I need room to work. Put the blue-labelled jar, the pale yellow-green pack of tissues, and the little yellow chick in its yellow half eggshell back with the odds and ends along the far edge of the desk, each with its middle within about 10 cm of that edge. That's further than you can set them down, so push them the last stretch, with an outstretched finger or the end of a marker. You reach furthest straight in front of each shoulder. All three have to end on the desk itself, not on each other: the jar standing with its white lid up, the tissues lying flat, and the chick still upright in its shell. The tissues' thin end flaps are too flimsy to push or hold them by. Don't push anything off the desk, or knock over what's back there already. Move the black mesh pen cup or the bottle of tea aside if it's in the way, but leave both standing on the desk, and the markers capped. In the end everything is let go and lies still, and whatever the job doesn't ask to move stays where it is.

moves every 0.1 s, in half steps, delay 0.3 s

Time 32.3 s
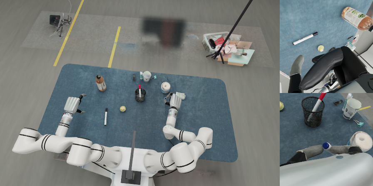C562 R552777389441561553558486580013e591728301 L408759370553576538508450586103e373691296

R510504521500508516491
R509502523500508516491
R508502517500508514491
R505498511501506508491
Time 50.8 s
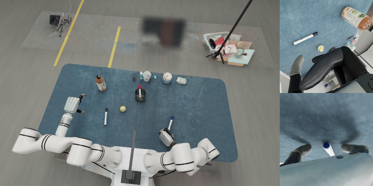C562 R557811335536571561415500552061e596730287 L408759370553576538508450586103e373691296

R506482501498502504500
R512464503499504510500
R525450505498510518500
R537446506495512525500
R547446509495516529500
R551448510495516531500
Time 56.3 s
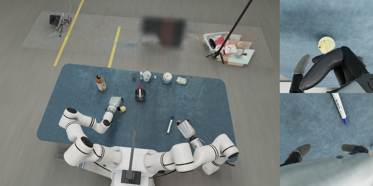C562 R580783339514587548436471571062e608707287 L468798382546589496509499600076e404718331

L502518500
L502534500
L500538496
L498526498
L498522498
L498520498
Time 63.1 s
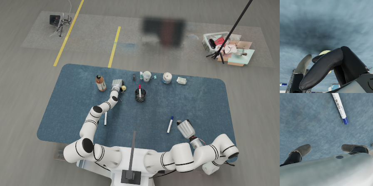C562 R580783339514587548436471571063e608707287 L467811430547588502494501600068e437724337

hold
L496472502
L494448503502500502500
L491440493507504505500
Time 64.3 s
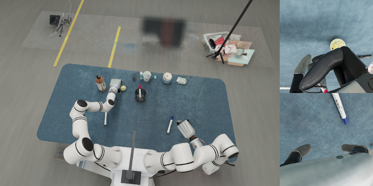C562 R580783339514587548436471571063e608707287 L464796420535594506507491599070e418712341

L474494447515520525500
L473500435515524527500
L471502437517524526500
L471502441517524526500
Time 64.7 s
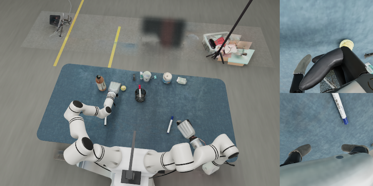C562 R580783339514587548436471571063e608707287 L460794411522597511521485597070e412711339

L473502441515524527500
L475502440515524527500
L475502440517522526500
L473504441517522526500
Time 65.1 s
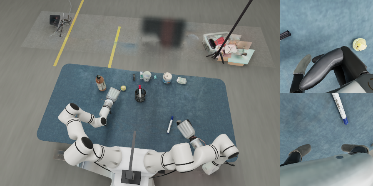C562 R580783339514587548436471571063e608707287 L455794398506598520541479589070e406712336

L477506440515524525500
L477506438515524527500
L477504438515524527500
L477506436515524525500
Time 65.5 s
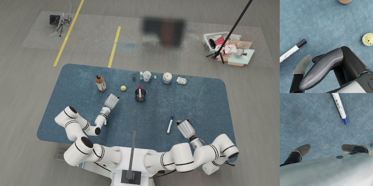C562 R580783339514587548436471571063e608707287 L450794387491594533559478577070e403715332

L473506435515524525500
L473510433515524527500
L472510431515524527500
L472514429513522523500
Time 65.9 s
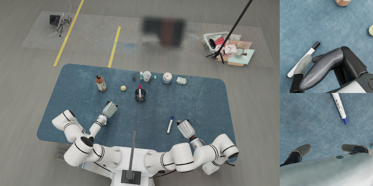C562 R580783339514587548436471571063e608707287 L445794375481586546576483563070e400718328

L475516434512518521500
L480514450510514515500
L485518459505510511500
L486518467505508510500
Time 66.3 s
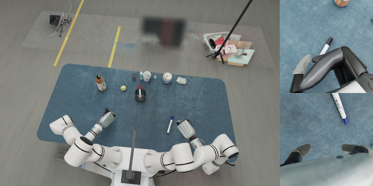C562 R580783339514587548436471571063e608707287 L439796361474576559587492548070e397722322

L491520469505508508500
L491514477505506508500
L494516485
L497516492
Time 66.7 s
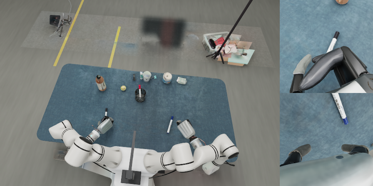C562 R580783339514587548436471571063e608707287 L436800354473571565591497541070e395726317

L497516494500502502500
L499516494
L499516494500502502500
L499516494
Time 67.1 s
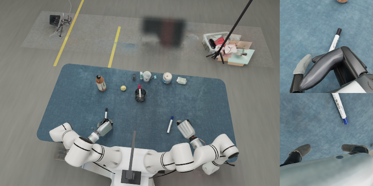C562 R580783339514587548436471571063e608707287 L435802351472569567592499539070e396729314

L500512496
L500506496
hold
hold
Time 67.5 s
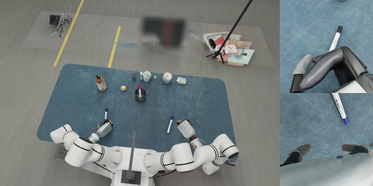C562 R580783339514587548436471571063e608707287 L435805351473568568592499538070e396730313

hold
L500512498500502502467
L500522498500502502467
L502522498500500500485
L500514498
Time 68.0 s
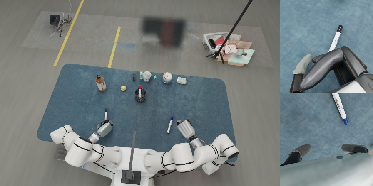C562 R580783339514587548436471571063e608707287 L435806351473568568593500538064e397731312

L500512500
L498514500
L500514500
L498510500
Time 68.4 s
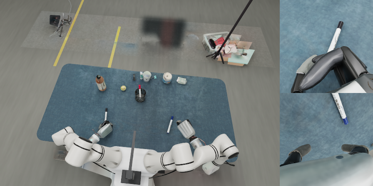C562 R580783339514587548436471571063e608707287 L435809350473568568593500537040e398733310

L500508500
L498508500
L500508500
L498504502
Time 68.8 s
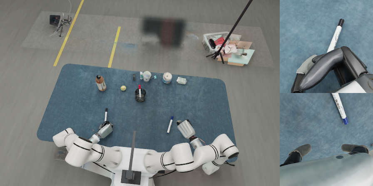C562 R580783339514587548436471571063e608707287 L435812350473568568593500537040e399735309

hold
hold
hold
L500502500500500502492
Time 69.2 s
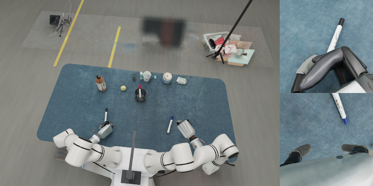C562 R580783339514587548436471571063e608707287 L435812350473568568593500537040e399736308

L500502500500500502492
L500502500498500500484
L500500500498500500484
L502500500500500500486
L500498502502500500490
L500498500500500500491
